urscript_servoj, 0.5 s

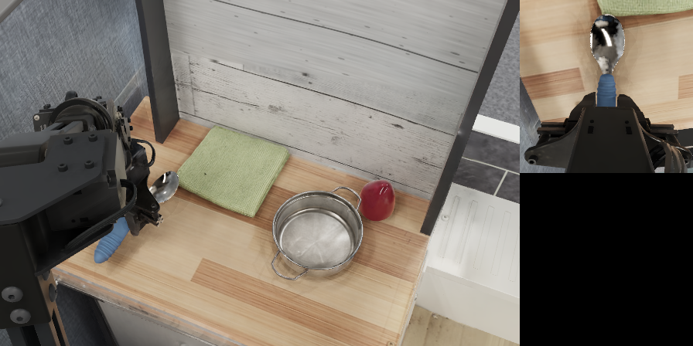R joints 32 19 22 0 48 40, 267 160 38, -1 -2 -100, -17 -99 2, 20. Camera -20 -119 625, 55 24 -80, 40 -92 0
servoj([0.5582, 0.3239, 0.3901, -0.0035, 0.8430, 0.7012])
rq_move(152)

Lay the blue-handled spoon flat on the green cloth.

servoj([0.5510, 0.3140, 0.3847, -0.0053, 0.8461, 0.6872])
rq_move(255)
